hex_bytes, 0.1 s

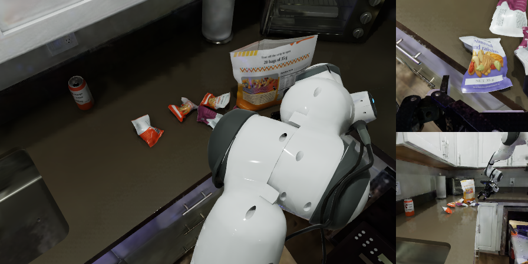R 192 848 548, -70 69 17, 24 1 97, 88. Camera 911, 0 83 56, 100 0 0

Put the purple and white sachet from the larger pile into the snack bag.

7C48018307F584A804000
